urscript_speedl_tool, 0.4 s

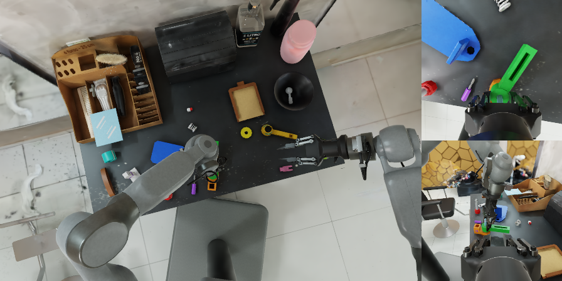R 221 917 69, -84 54 -6, -8 -2 100, 30. L 13 1108 11, 9 98 -17, 90 -1 43, 41. Camera 1150, 1 99 12, 100 -1 0

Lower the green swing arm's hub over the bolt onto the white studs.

speedl(in_tool([0.000, 0.000, 0.000, 0.00, 0.00, 0.00]), a=5) # right
rq_move(169) # right
speedl(in_tool([0.000, 0.001, 0.001, 0.01, 0.01, -0.01]), a=5) # left
rq_move(82) # left
